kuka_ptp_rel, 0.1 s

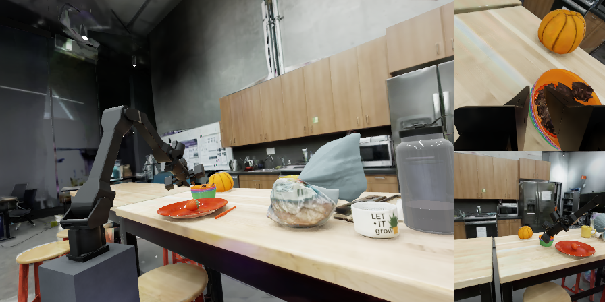R joints 10 116 74 5 0 -19, 540 98 79, 79 14 -60, 37 -89 27, 19. Camera -300 -549 191, 89 46 3, 46 -88 -11

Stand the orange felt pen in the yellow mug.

PTP_REL {A1 -0.21, A2 -0.89, A3 0.79, A4 -1.88, A5 -0.02, A6 -0.04}
GRIP(18.9)
